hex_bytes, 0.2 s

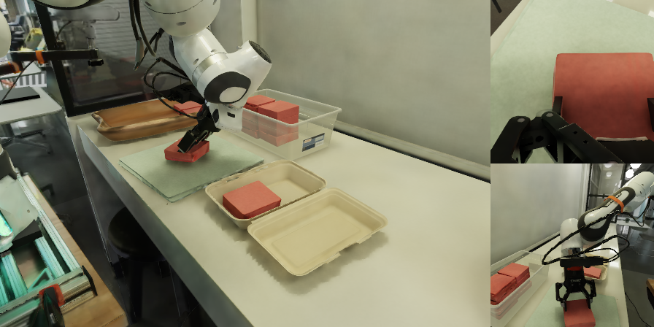R -174 370 837, -59 77 25, 41 2 91, 78. Camera 409, -2 45 89, 100 5 0

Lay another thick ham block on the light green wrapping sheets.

7CE80082B7F97F5800935
